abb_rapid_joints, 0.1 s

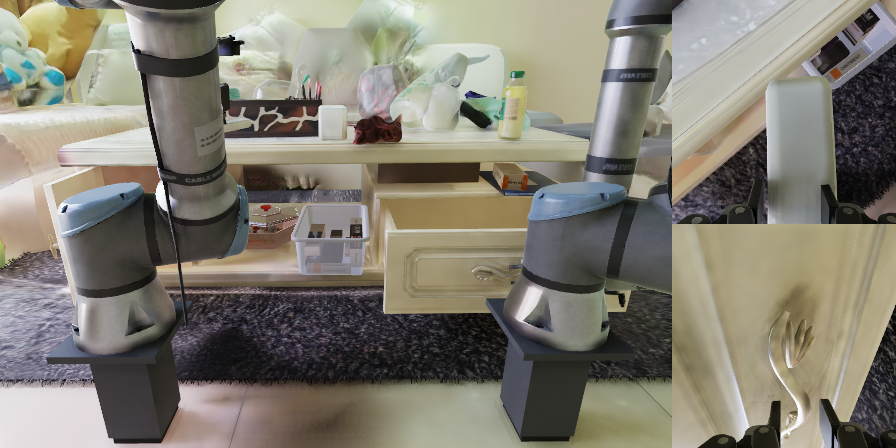R joints -131 -120 -150 -158 206 -138, 194 -375 111, 71 57 -41, -50 0 -86, 30. L joints -72 -60 -119 -81 79 58, 363 273 411, 21 -13 -97, -65 -76 -3, 39. Camera -570 -3 493, 94 1 -33, 0 -100 -1
T_ROB_R: MoveAbsJ [-130.8,-120.1,-150.1,-158.0,206.3,-137.9], vmax, fine, tool0;
T_ROB_R: g_MoveTo 29.5;
T_ROB_L: MoveAbsJ [-71.7,-60.1,-119.4,-81.4,79.0,57.5], vmax, fine, tool0;
T_ROB_L: g_MoveTo 39.5;

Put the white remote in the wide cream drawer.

T_ROB_R: g_MoveTo 29.4;
T_ROB_L: MoveAbsJ [-87.0,-64.8,-121.0,-70.9,82.0,50.0], vmax, fine, tool0;
T_ROB_L: g_MoveTo 0.0;
